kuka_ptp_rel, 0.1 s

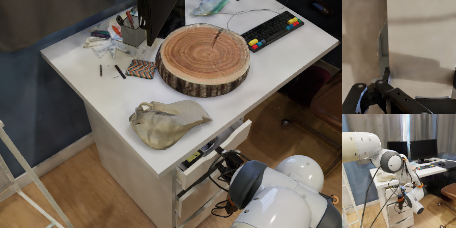R joints -2 86 3 -75 98 95 -70, 599 274 -114, 19 98 2, 0 -2 100, 84. Camera -54 -10 950, 52 38 -77, 59 -81 0

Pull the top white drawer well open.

PTP_REL {A1 -1.04, A2 -0.45, A3 -0.67, A4 -0.90, A5 -0.71, A6 -0.79, A7 -0.32}
GRIP(43.9)
